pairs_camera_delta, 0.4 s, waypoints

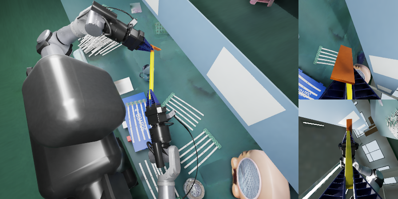R 5 -36 681, -15 -97 19, -56 24 79, 15. L 10 -254 751, 82 22 53, 57 -24 -79, 12. Camera 969, 0 -42 -91

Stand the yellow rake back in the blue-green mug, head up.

R: position x=-1 y=-1 z=-1 rotation rx=+0.5 ry=-0.3 rz=-0.1 grip=+35 | L: position x=+0 y=+2 z=-1 rotation rx=-0.1 ry=+0.2 rz=+0.3 grip=-12
